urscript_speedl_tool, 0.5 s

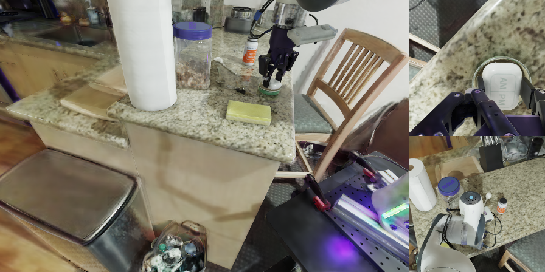R 233 282 595, 3 100 0, -89 2 -46, 45. Camera 313, 3 66 75, 100 -5 0

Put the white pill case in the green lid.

speedl(in_tool([0.000, 0.001, 0.000, 0.00, 0.00, 0.00]), a=5)
rq_move(243)
